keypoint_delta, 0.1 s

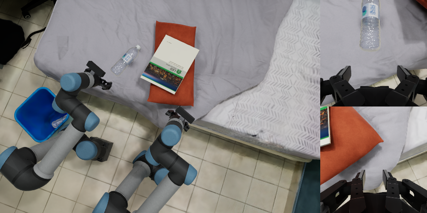R 97 1165 127, 20 91 37, 76 9 -64, 34. L -297 1190 335, 27 91 32, 76 0 -65, 85. Camera 1804, 0 99 15, 100 0 0

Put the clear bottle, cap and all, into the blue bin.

R475479490499473539520472552 L517478528500500504499500502
